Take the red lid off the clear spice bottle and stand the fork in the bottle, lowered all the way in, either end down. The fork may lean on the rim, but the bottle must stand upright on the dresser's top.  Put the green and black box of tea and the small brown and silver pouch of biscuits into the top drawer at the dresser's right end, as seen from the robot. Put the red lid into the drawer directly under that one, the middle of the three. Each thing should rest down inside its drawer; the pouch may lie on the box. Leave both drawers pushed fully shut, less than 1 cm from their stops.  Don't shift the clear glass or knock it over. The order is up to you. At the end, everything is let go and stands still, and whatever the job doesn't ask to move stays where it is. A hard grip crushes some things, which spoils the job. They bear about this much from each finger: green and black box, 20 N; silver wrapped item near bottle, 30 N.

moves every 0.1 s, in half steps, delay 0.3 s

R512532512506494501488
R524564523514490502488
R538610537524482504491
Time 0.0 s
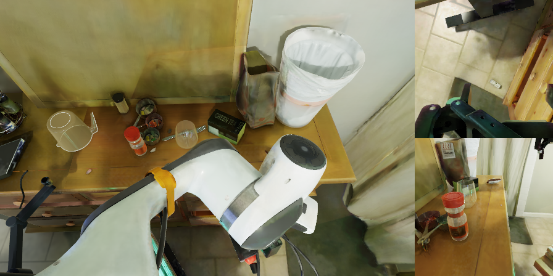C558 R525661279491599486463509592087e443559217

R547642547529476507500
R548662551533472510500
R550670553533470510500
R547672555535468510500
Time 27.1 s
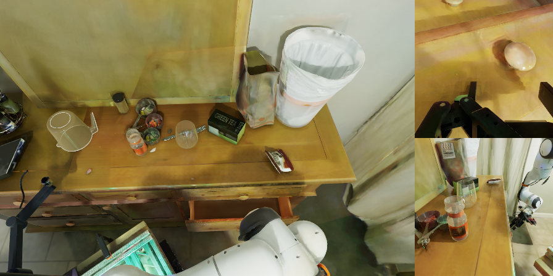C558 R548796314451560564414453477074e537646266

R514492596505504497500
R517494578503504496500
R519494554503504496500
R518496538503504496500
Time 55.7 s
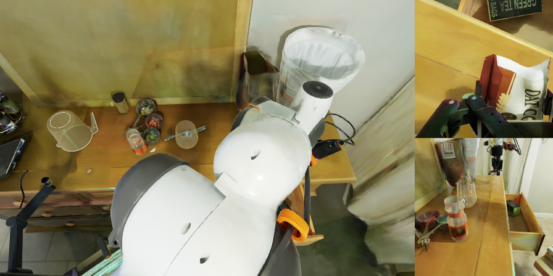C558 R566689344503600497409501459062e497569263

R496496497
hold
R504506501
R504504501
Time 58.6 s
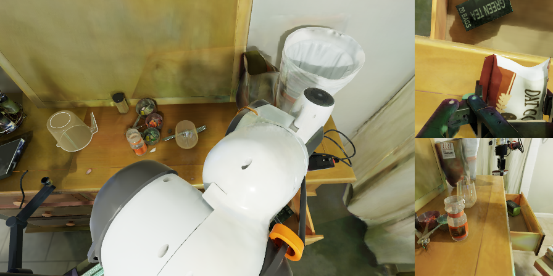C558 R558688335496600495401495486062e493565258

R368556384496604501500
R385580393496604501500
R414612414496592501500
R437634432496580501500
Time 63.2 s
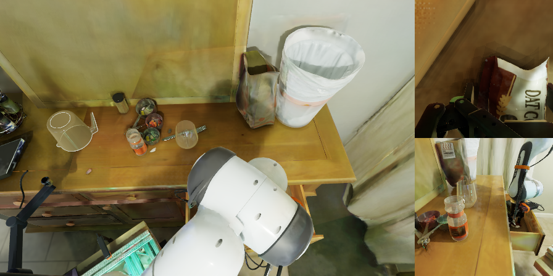C558 R524766307485599500439491578083e515596280

R501304472499506506460
R519304449501522516460
R535310429505536527466
R562340403510548538475
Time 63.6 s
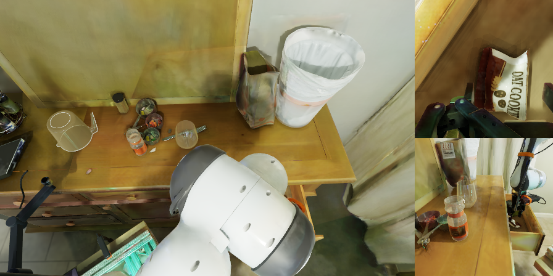C558 R525751307486599501438491578077e509584273

R581368386512554545484
R595418376514556547493
R607458377516556547500
R613504388516554547500
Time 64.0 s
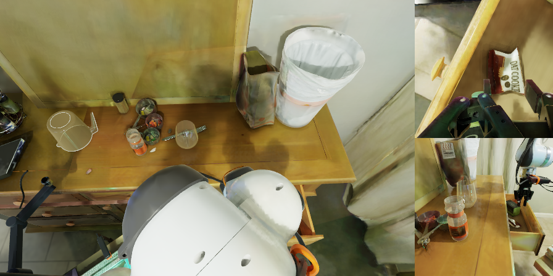C558 R532727297473596506456482588041e501568255

R620538395514554547500
R620580417514556549500
R619610436513556553500
R606638472515556553500
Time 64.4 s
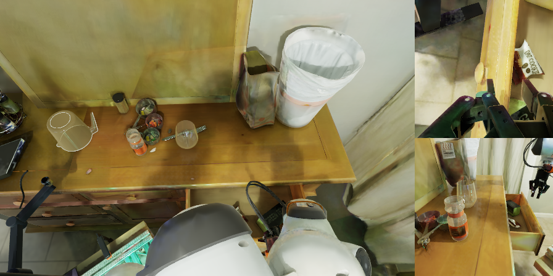C558 R546720275456587524489468594037e507568242

R598658499513554553500
R576652530510546546500
R560640549507538542500
R544596573503526529500
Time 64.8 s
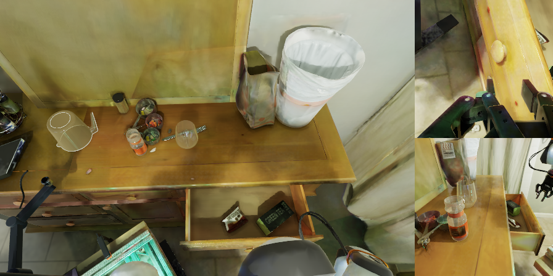C558 R560733264448573545525462589037e527585236

R535556587502516521500
R528520586500510514500
R523498579498506510500
R517490588496504510500
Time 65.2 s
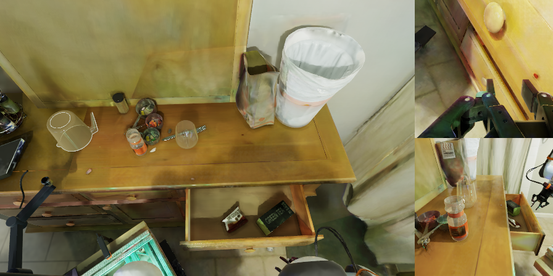C558 R566753269447561558546464581037e541607233

R512492604495502507500
R510494642495504507500
R506496674495504505500
R505496694495504505500
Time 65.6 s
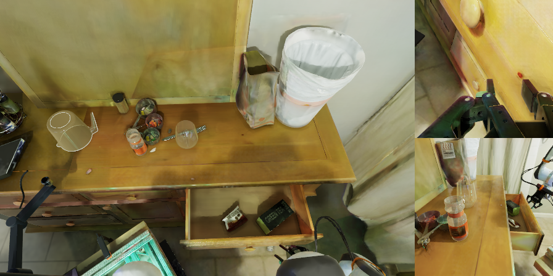C558 R567755279446559560549464579037e543612236

R505498702495504505500
R505498694497504506500
R506498684497504506500
R508500650497504506500
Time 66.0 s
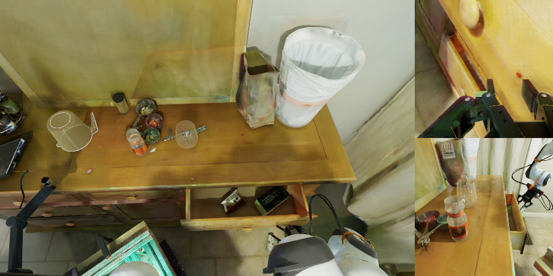C558 R567754300446559560549464580037e542614244

R510502619497504506500
R510504593497506506500
R511504577495506503500
R513504555495506503500
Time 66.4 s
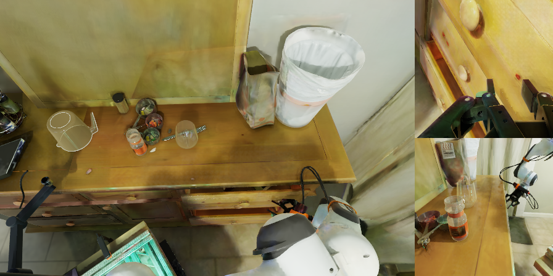C558 R566754324445559559548464580037e541617253

R514504539495506503500
R513504529495506503500
R512502524495506503500
R512502524495506503500
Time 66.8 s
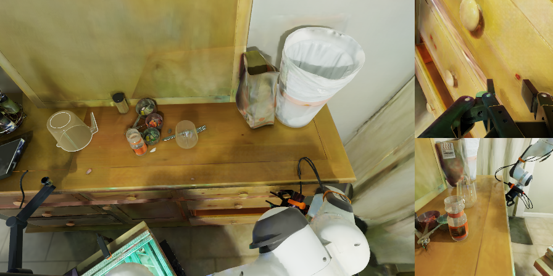C558 R566754332445558560549464580037e540620257

R512502524495506503500
R512502524495504503500
R510500524
R510500524
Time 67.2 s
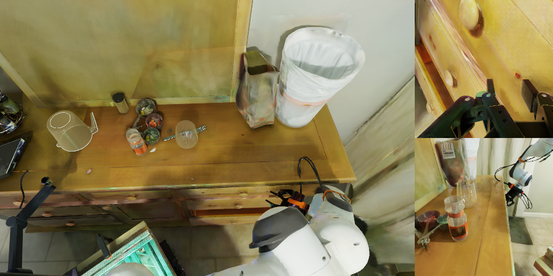C558 R566754332445558560549465580037e540620257

R508500526
R506498525
R506498525
R507486497
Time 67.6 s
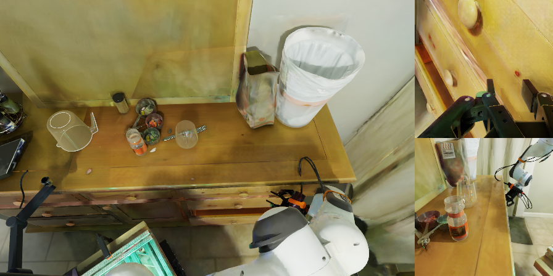C558 R567754332445558560550465579037e540620257

R507474469
R503442434496498499500
R499412400494496497500
R480370385489486494500
R459336383486478489500
R436314400482470487500
R417304416481466482500
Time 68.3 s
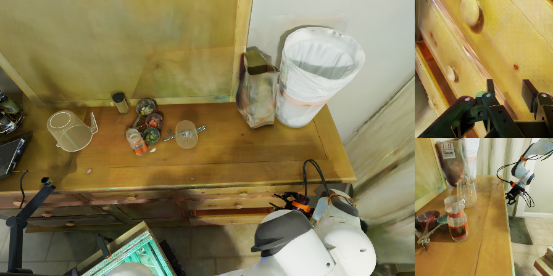C558 R570750327447559560550465579037e539615254

R396308443477462480500
R382318467474462477500
R369342506470462476500
R364362535470464476500
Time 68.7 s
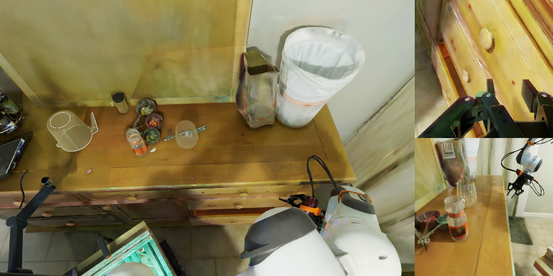C558 R566724316445567549535465587037e528591251

R365396566472468477500
R371422585474470477500
R383452599476474477500
R394470607477476478500
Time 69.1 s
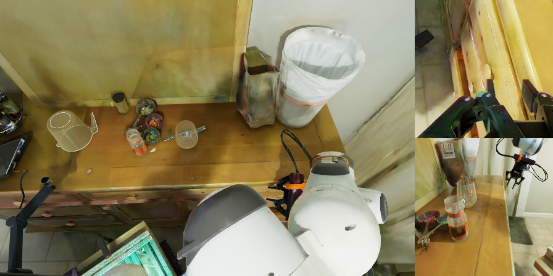C558 R551704322445576533516471594037e513574253

R403478613479478478500
R412480621481480480500
R417476628481480480500
R420480634483480481500
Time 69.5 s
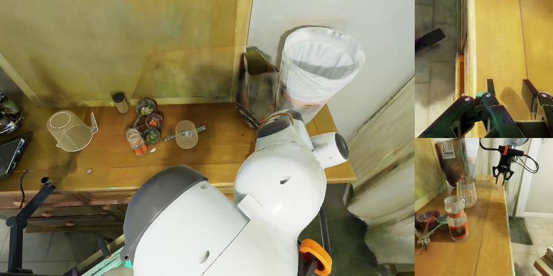C558 R530696342449585516497480598037e500569259

R419482638483480481500
R417484640483480483500
R415484635480480484500
R416482632480482484500
